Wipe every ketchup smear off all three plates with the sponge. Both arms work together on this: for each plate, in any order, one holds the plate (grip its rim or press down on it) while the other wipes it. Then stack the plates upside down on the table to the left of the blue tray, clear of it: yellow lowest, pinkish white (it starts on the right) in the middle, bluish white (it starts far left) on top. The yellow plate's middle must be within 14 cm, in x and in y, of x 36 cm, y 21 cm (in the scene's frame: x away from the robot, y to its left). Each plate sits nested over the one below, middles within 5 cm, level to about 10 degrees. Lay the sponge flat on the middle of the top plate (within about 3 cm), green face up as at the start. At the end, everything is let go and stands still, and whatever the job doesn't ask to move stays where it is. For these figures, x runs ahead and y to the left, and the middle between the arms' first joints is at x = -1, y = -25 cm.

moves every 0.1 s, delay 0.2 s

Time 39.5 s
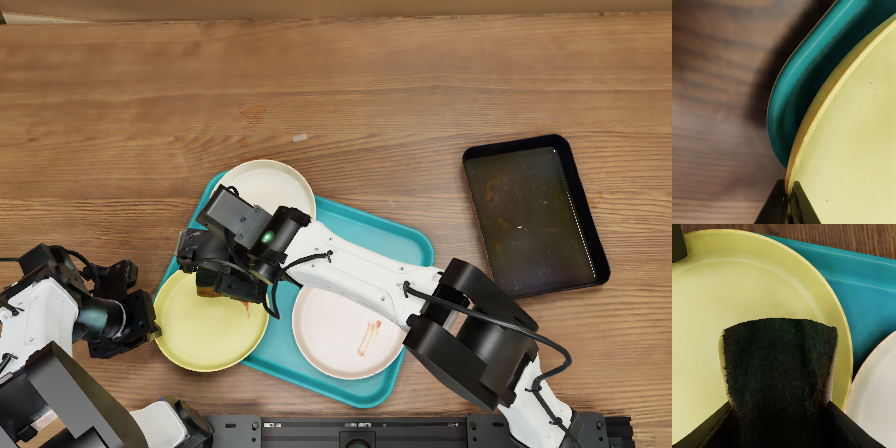C571 R453709299452587494509512599041 L425718283529596502589472535003

R493506493500496503490 L500501498
R496505492500496502490 L500501498
R496504493500496502490 L500501497
R496502493500496501490 L500501497
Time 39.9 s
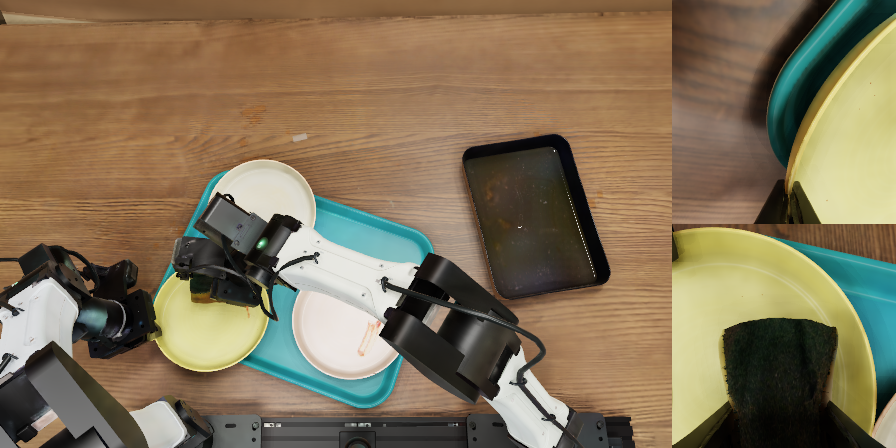C571 R449714299449586492506512599041 L425718283529596502589472535003

R495501494500497501490 L500501498
R495500494500497502490 L500501498
R495500494500497502490 L500501498
R495499494500497501490 L500501498
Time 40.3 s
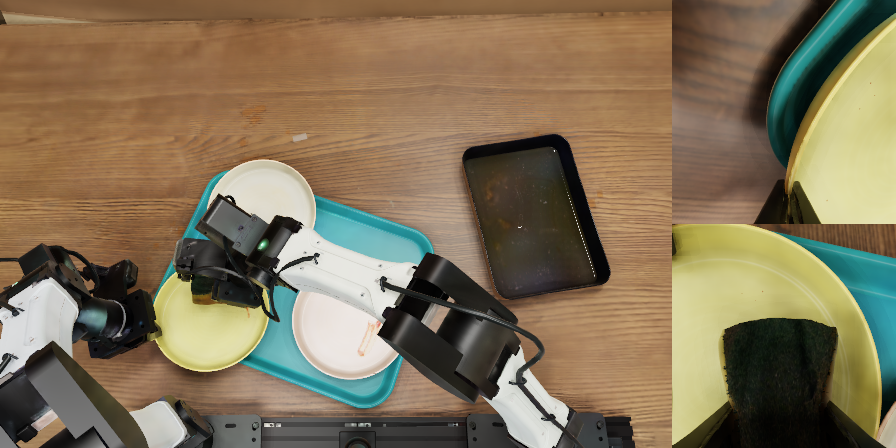C571 R450715298449586492505513599041 L425718283529596502589472535003

R497499495500497501490 L500501498
R497499497 L500501497
R498499499 L500501497
L500501498
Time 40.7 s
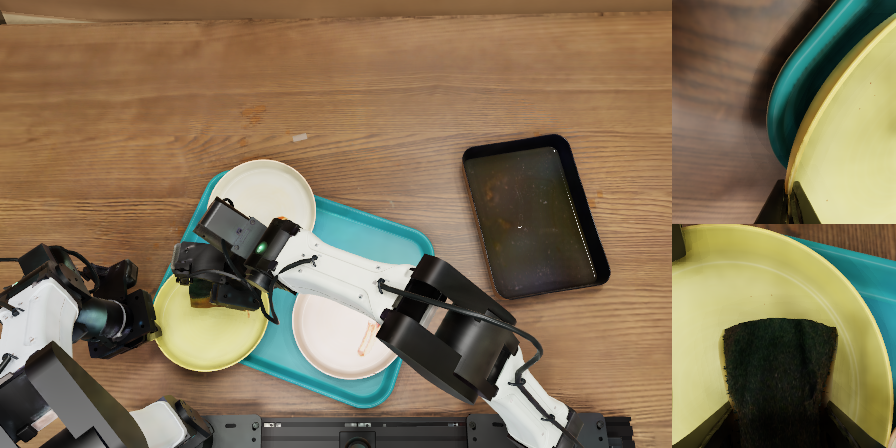C571 R449716297448585491503513599041 L425718283529596502589472535003

L500501498
L500501498
L500501497
L500501498
L500501498
L500501498
R499504500 L500501498
R499509499 L500501497
R501515495500500499490 L499501498
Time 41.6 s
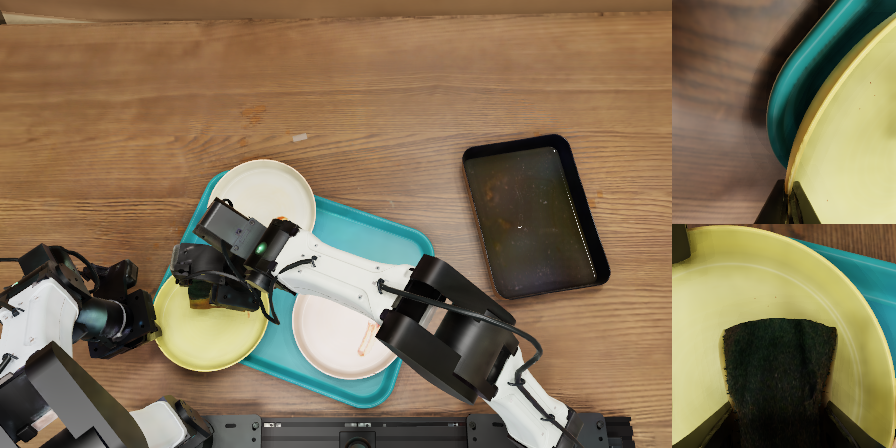C571 R448716297448585490502513599041 L425718283530596502589472535003

R505520490 L500501498
R507520489499501496490 L500501498
R508517491499501496490 L500501498
R511510486499502497490 L500501498
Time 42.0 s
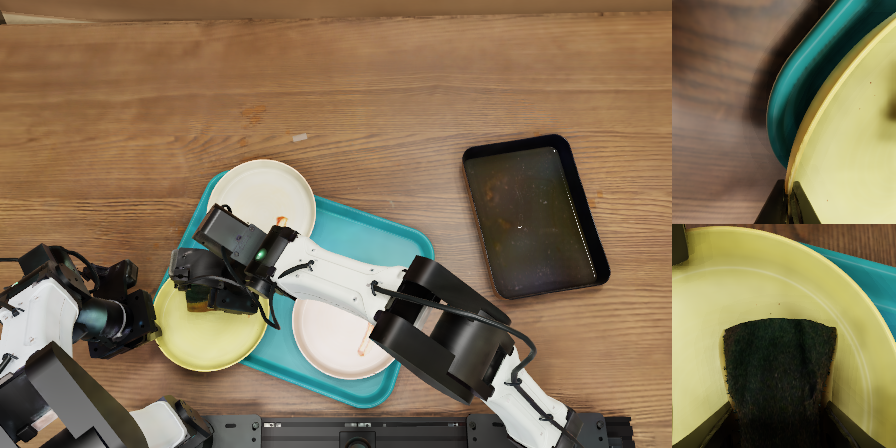C571 R447719295446584490501512599041 L425718283530596502589472535003

R516507479499502497490 L500501498
R519505482499502496490 L499501498
R521506487498502495490 L499501497
R513509501498502495490 L499501497
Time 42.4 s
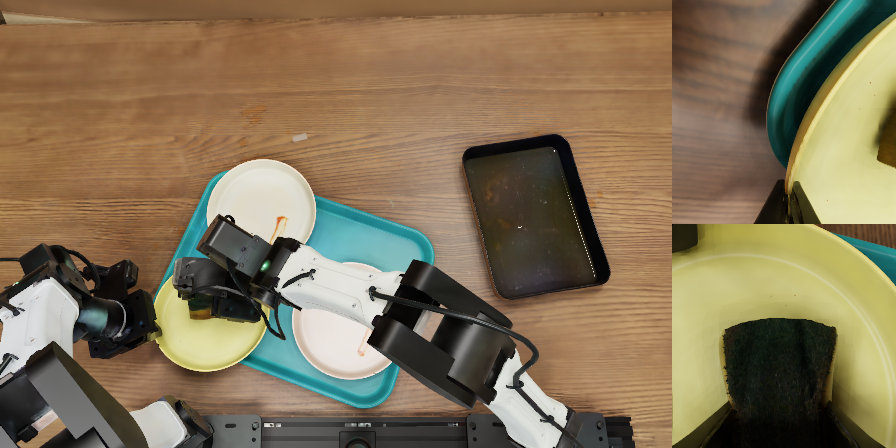C571 R448720293445583491500510599041 L425718283529596502589472535003

R507509512498502495490 L499501497
R501508515498502496490 L499501497
R495508515499502497490 L499501497
R497508514500502498490 L499501497
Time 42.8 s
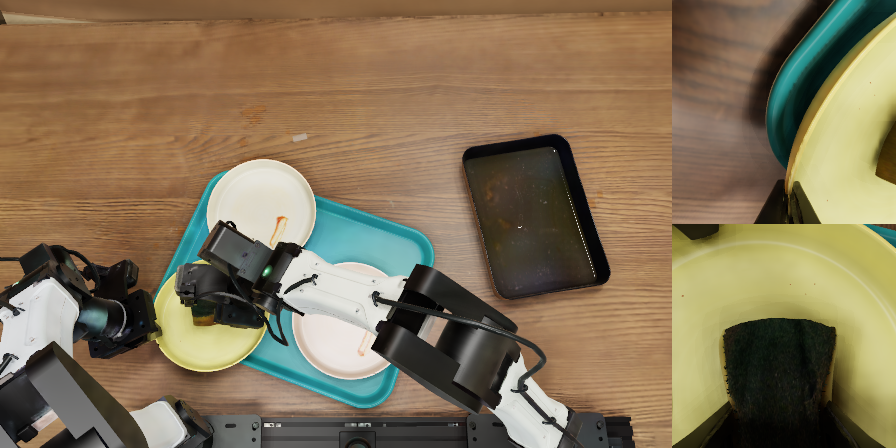C571 R449720291447584490499512599041 L425718283529596502589472535003

R501509512500502497490 L499501497
R511507495500502497490 L499501497
R517505481500502497490 L499501497
R522505486500503497490 L499501498
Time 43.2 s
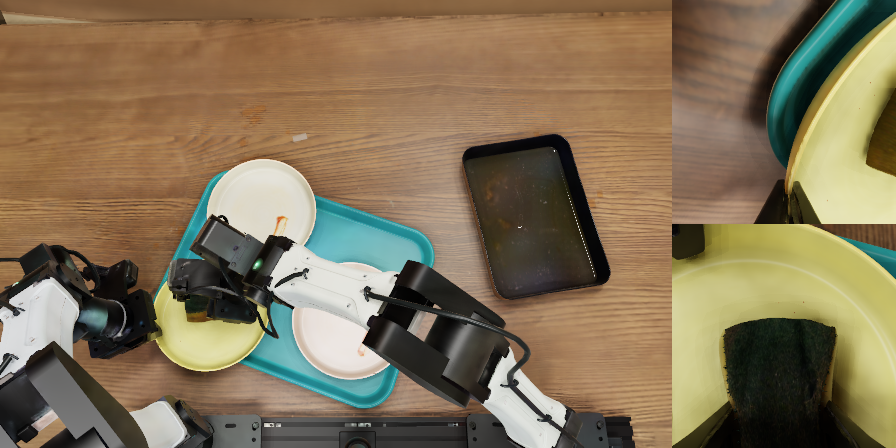C571 R446720293447584489499512599041 L425718283529596502589472536003

R525506492499503495490 L499501497
R515509504498503494490 L499501497
R508509514498503495490 L499501498
R505496517499503496490 L499501497
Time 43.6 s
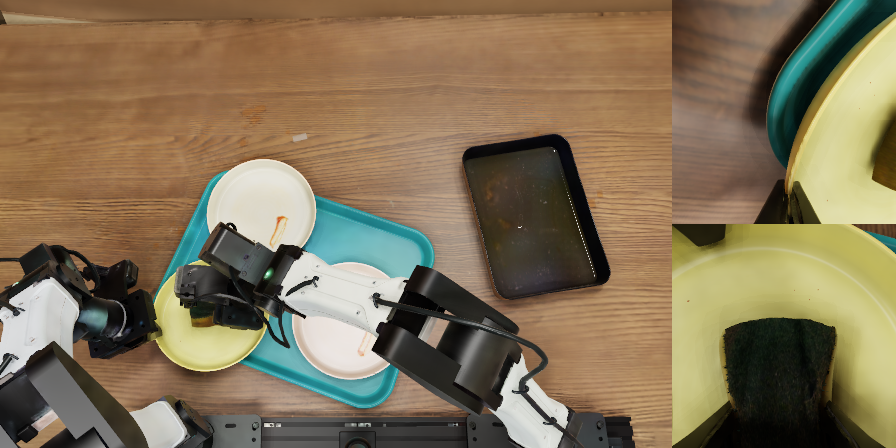C571 R448720291445583490499511599041 L425718283529596502589472536003

R504483516499502497490 L499501497
R509461519501504498490 L499501497
R511440523502505500490 L499501497
R532438517505511503490 L499501497
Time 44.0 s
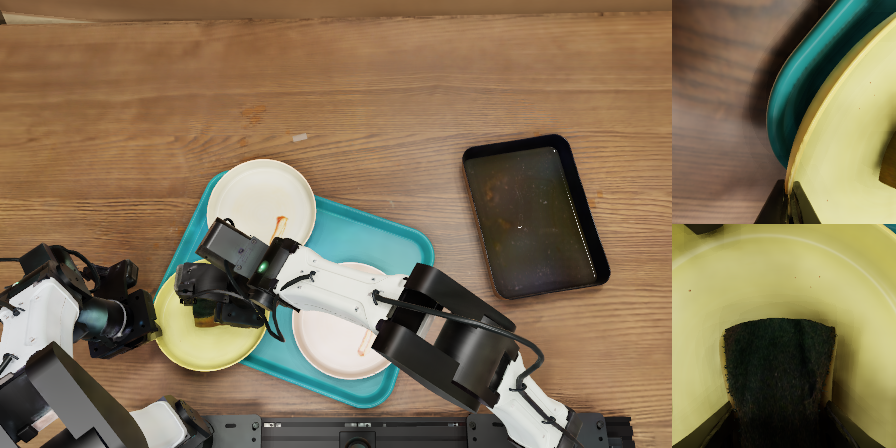C571 R450719291451586487500515599041 L425718283529596502589472536003

R549436514508516506490 L499501498
R577453504508522503490 L499501497
R591474499506526499490 L499501497
R599488497505528496490 L499501497
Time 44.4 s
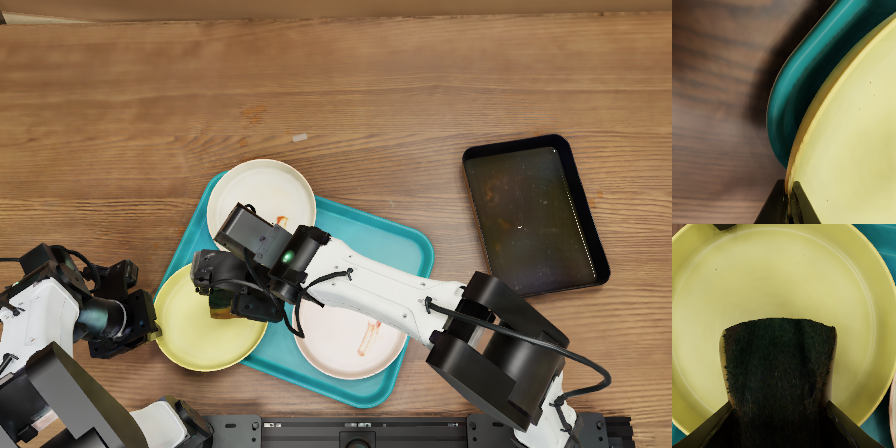C571 R462705291450586492507513599041 L425718283529596502589472536003

R599490497505529496490 L499501497
R598489498506530498490 L499501497
R599490497506530498490 L499501497
R600492496506530497490 L499501497
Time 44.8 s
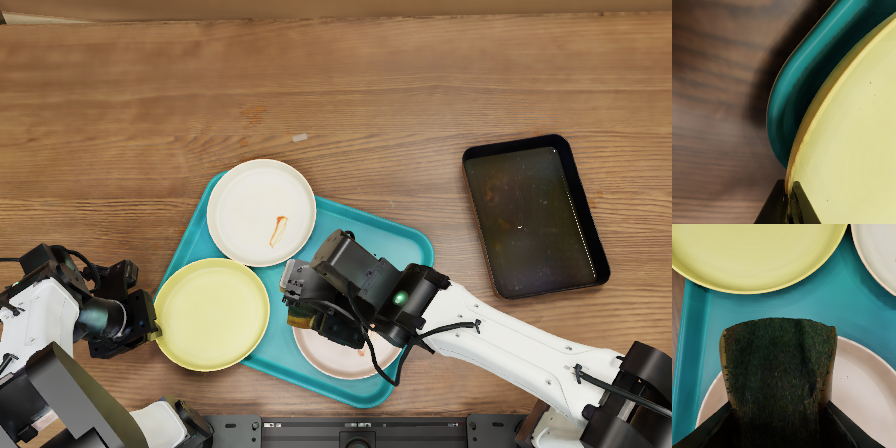C571 R493701285452588507531509595041 L425718283529596502589472536003

R598494495506529496490 L499501498
R580501503506525497490 L499501497
R562508510506520497490 L499501497
R536514513504512497490 L499501497
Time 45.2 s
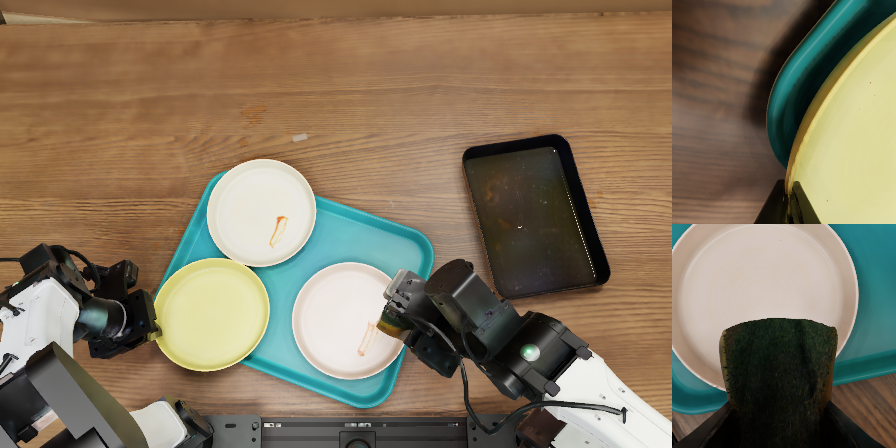C571 R525698281459588524557505582041 L425718283529596502589472536003

R517517511501505497490 L499501497
R506513509 L499501497
R505510505 L499501497
R505506501 L499501497
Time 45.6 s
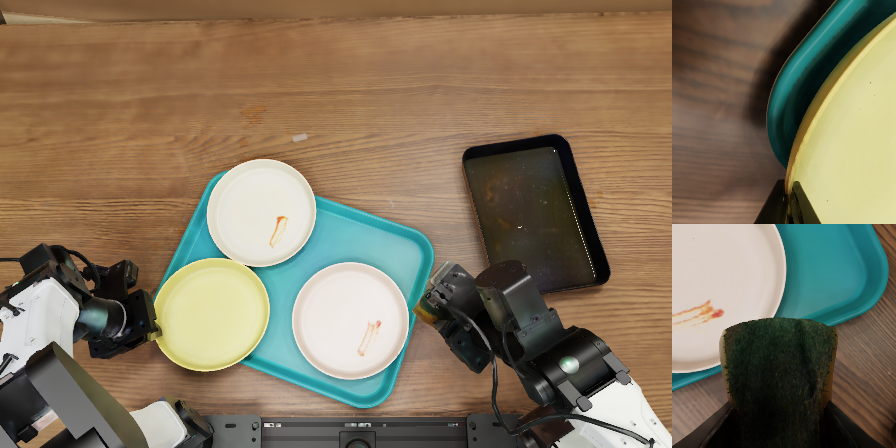C571 R535701285463587533568501574041 L425718283529596502589472536003

R505503501 L499501497
R505503501 L499501497
R505503501 L499501497
R505503500 L499501497
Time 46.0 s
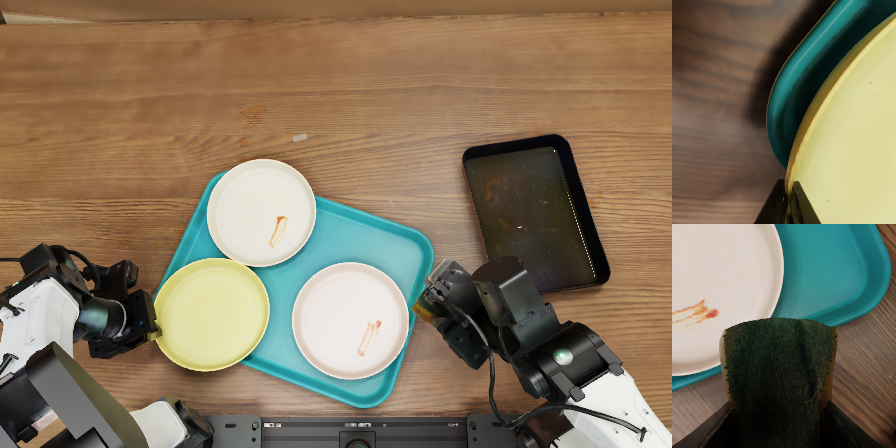C571 R535702286464588532567501574041 L425718283529596502589472536003

R504502500 L499501497
R503501500 L499501497
R502500501 L499501497
L499501497
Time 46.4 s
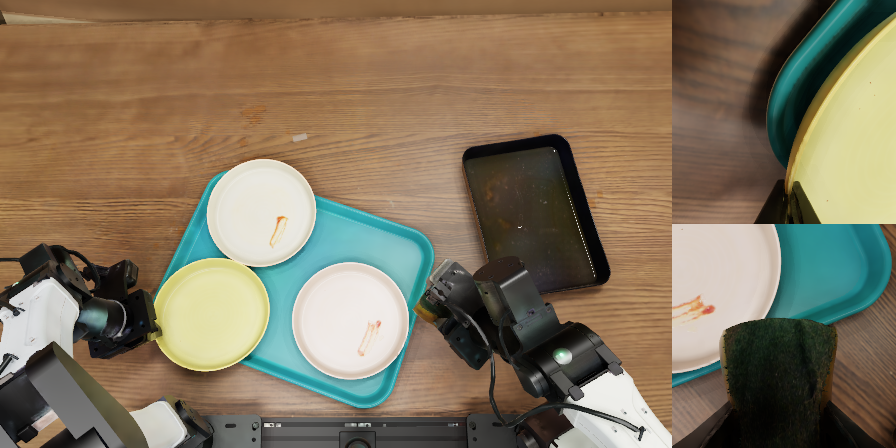C571 R535703286464588531568501574041 L425718283529596502589472536003

L499501498
L499501498
L499501497
L499501497
L499501497
L499490496498500500499
L499480496497500500499
L488458507500503506499
L473439527507505514499
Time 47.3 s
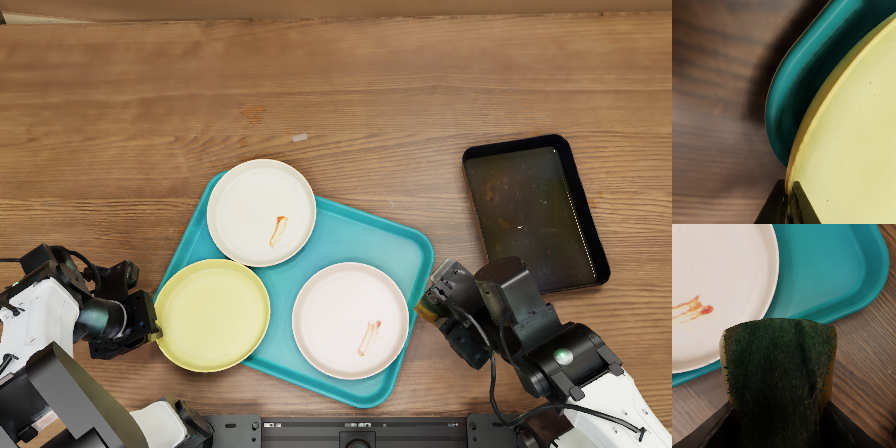C571 R536703286464588532568501573041 L426717281531595499589472537003

L455428550515510527499
L449428558518514534499
L448430561519517540499
L448431561518518543499
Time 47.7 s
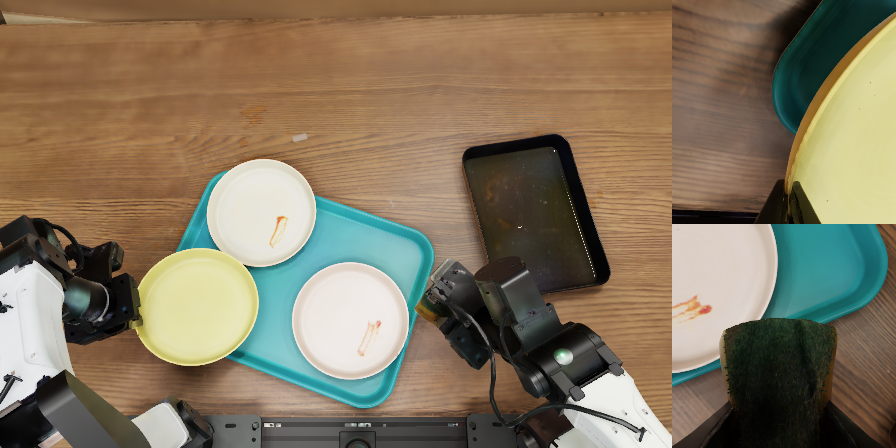C571 R536703286465588532568501573041 L420702288518598501594483528003

L449431562519519546499
L450431560519520547499
L455433555517520547499
L459433551516519548499
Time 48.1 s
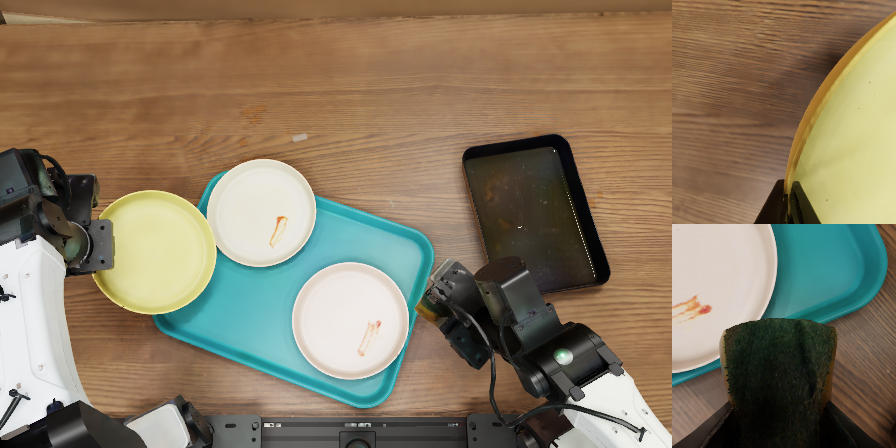C571 R536703286465588532568501573041 L406686309479595523598519508003

L464438545515518547499
L470448536512517545499
L476464527506516542499
L479472525504515540499
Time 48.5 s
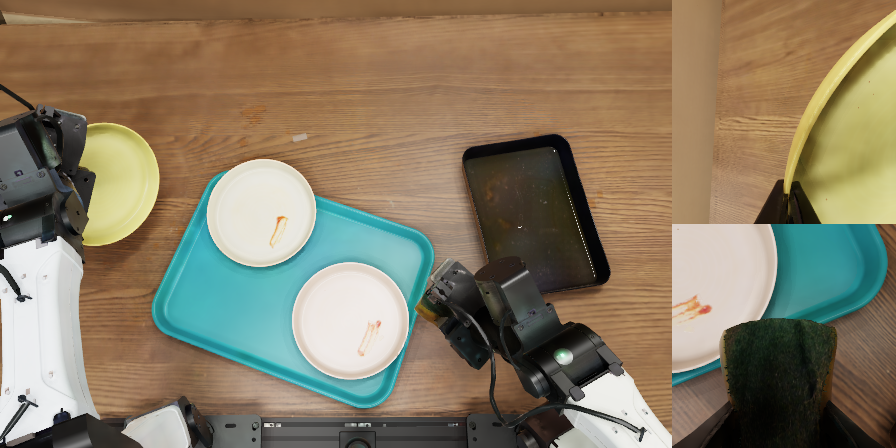C571 R536703286465588532568501573041 L394669331447566554578562502003

L481478525504514538499
L481486526503514536499
L480501528500513534499
L478508529499513532499
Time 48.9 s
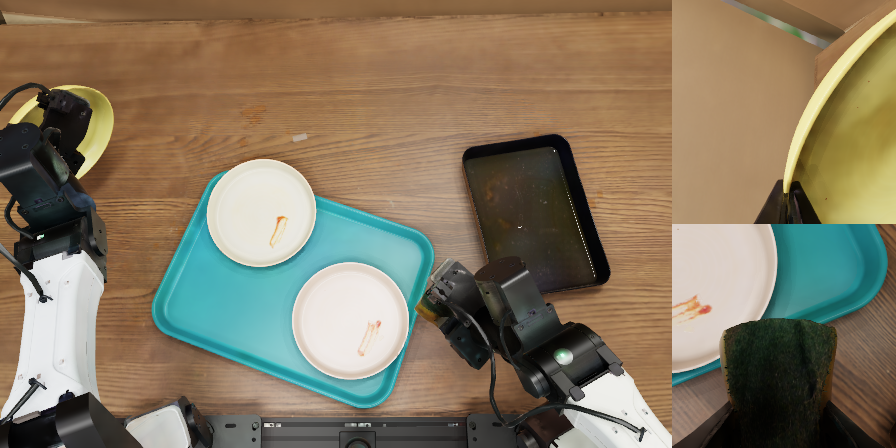C571 R536703286465588532568501573041 L389658342436527572546589507003

L473513536498513530499
L469515542499513529499
L465517546499512525499
L463509550502512523499
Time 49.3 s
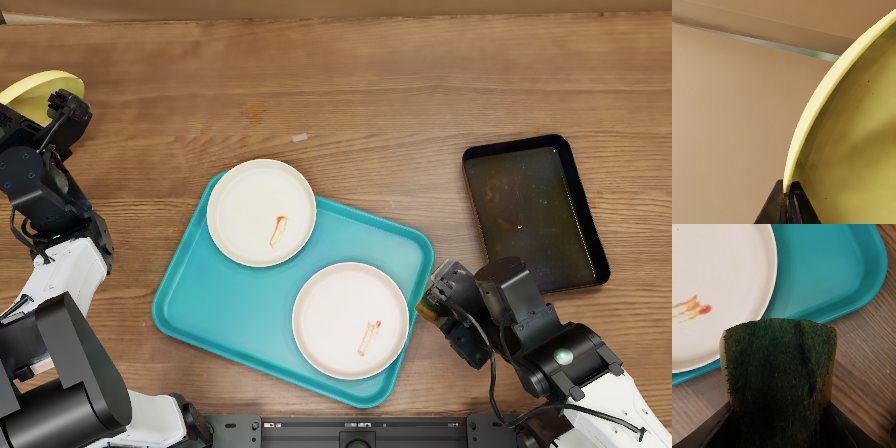C571 R536703286465588532568501573040 L381663352440502580516598510003

L474503535504509518499
L484504519505506513499
L495509505503504508499
L497511499503502505499
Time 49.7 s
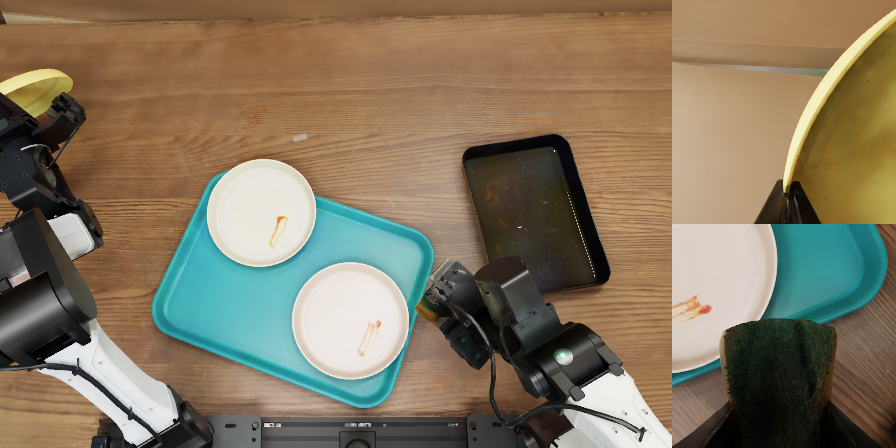C571 R536703286465588532568501573040 L372675363448492585499600509003

L497508496502501503499
L496511496
L495507497
L494502498
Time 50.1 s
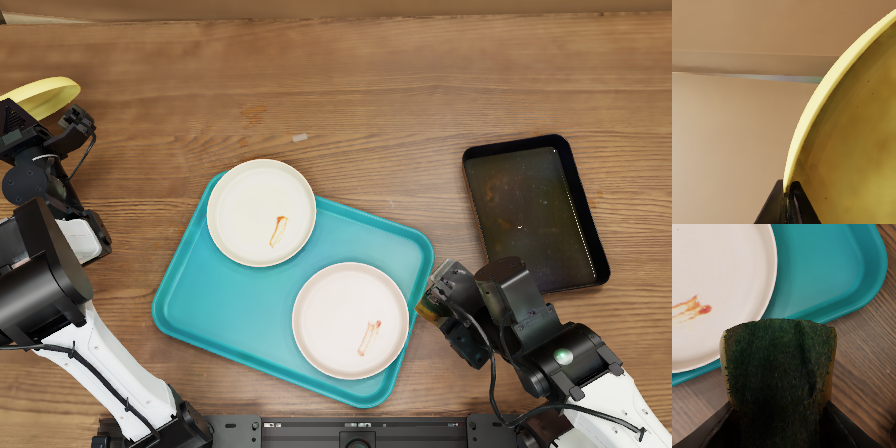C571 R536703286465588532568501573040 L373680363451488586496599511003

L493498499
L492496500
L492496500
L492495500
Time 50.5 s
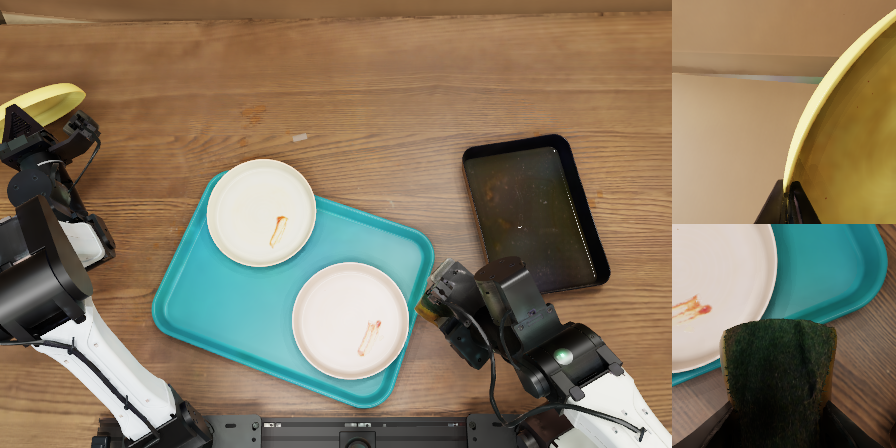C571 R536703286465588532568501573040 L373682363451489587496599510003

L492495500
L492494500
L493494500
L496493502
